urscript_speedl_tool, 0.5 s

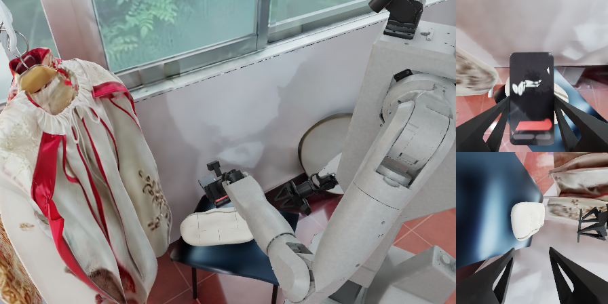R 220 1132 984, -85 51 -15, -50 -86 -10, 60. L -46 1039 962, -36 79 50, 83 3 55, 72. Camera 1301, 0 66 76, 100 0 0

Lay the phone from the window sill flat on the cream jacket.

speedl(in_tool([0.000, 0.000, 0.000, 0.00, 0.00, 0.00]), a=5) # right
rq_move(84) # right
speedl(in_tool([-0.093, 0.009, 0.083, -0.03, -0.18, 0.03]), a=5) # left
rq_move(80) # left
